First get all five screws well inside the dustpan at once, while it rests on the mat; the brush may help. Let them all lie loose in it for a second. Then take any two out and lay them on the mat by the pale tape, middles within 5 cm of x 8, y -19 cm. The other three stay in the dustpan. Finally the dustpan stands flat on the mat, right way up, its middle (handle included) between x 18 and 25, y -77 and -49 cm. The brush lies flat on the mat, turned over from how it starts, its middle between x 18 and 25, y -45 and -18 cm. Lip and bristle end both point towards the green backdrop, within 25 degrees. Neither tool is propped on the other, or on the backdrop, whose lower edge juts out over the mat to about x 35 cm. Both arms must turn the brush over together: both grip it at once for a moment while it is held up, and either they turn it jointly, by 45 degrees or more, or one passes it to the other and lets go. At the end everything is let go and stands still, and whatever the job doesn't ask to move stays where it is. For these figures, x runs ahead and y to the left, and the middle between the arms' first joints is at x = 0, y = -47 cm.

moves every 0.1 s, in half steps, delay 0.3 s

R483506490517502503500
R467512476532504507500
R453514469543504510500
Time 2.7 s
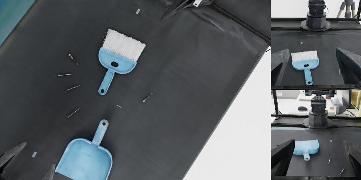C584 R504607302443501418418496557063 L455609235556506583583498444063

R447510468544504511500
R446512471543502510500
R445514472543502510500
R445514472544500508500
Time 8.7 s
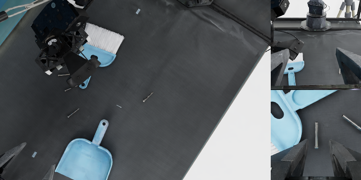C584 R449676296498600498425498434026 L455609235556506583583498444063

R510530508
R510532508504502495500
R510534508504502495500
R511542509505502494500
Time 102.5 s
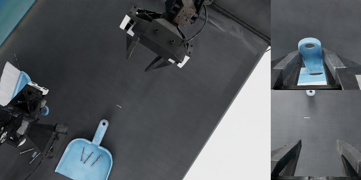C584 R499632281455574450416484552045 L433662259499597525452522415024

R502516499499496484500 L487538509498508528490
R501516497501498487500 L494524509500508522490
R502514496499498488500 L495520506500508517490
R501516494499498488500 L497516507499506513490
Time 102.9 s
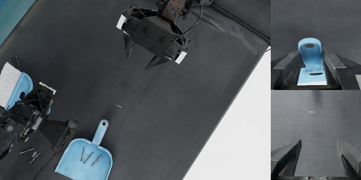C584 R499634283462577449414490549045 L430671260483596522448510415024

R500512493499498488500 L497516507500504510490
R498512494500498490500 L499514506501506509490
R498512494500498490500 L499514506501506509490
R499512491500498493500 L499512506501506509490
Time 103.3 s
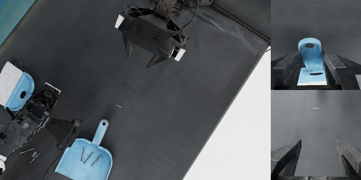C584 R500635284467579449412495548045 L428676260475594521445504416024

R496510491499500491500 L499512506501504509490
R497508488500500493500 L502506506502504506490
R495510489 L502502503
R497508485 L502498503
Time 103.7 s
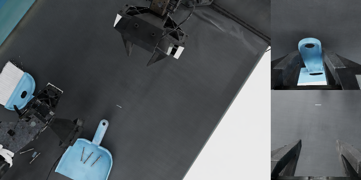C584 R500636284471581449412498547045 L428679260470593520445501417024

R495508486 L502496503
R497502488 L502498503
R497500492 L502498503
hold
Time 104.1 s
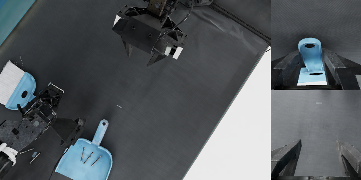C584 R500637284473582449412500547045 L428680261469593521444500417024

hold
hold
hold
hold
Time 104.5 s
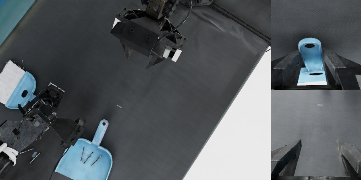C584 R500637283473582449412501547045 L428679261469593521443500418024

L500498500500500500521
L500498500500500500521
L500500500500500500518
hold
hold
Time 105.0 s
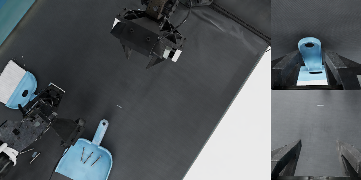C584 R500637283473582449412501547045 L428679261469593522443500418033

hold
hold
R488506482511498495500 L499482498499500498500
R478514464524498489500 L498464497498500497500
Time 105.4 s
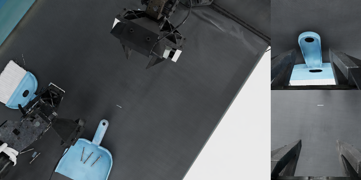C584 R500637283473582449412501547045 L428679261469593522443500418043

R468524449530498487500 L495450493495500493500
R462526441525498488500 L494444492496498491500
R467526440522498490500 L489446491496496491500
R466524439518498490500 L486450483498496489500
R466526439516498492500 L483452475498498489500
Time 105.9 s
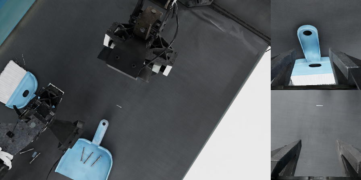C584 R495640276479589459411500546045 L428675260471594519441498419043

R466526436516498492500 L480454467496498491500
R464528437517498493500 L475462456492496491500
R466526436515498494500 L472468451492496491500
R468524439514498493500 L471474450492496491500
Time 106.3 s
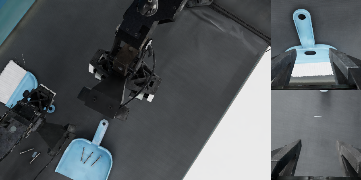C584 R488645265485594469411501545045 L427666257476595518441500419043

R470522438514498493500 L469480444492496488500
R472526437514498493500 L469484437490498490500
R478516450511498495500 L473492446492498491500
R480516453511498495500 L472496441490498490500
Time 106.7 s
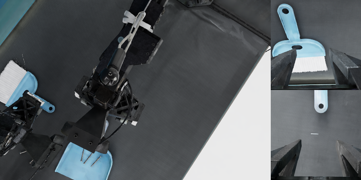C584 R481651254490597478410500544045 L423660250481597514442500419043

R483516454514498495500 L470500435490498490500
R488510462511498495500 L473502446492496491500
R492506471509498496500 L477506453492496491500
R496500473508498497500 L481510455490498490500
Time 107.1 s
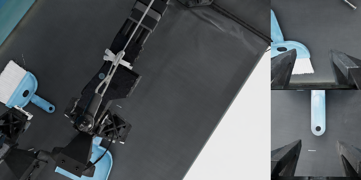C584 R475658246494599487410501544045 L419657241487599510441501419043

R499502477508498497500 L481510457492496491500
R501496480506498498500 L485510464493496493500
R505486487 L491508477492498496500
R508486487502498499500 L493510478491498494500
